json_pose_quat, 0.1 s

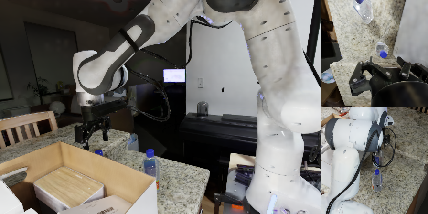R 594 146 203, 1 0 -100, 1 100 0, 88. Camera 121 533 489, 43 -87 -24, -90 -44 -3
{"arm": {"position": [0.594, 0.146, 0.203], "rotation": [0.003, 0.003, 1.000, 0.000], "gripper": 0.088}}

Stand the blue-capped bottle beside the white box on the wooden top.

{"arm": {"position": [0.592, 0.147, 0.190], "rotation": [0.002, 0.002, 1.000, 0.001], "gripper": 0.074}}
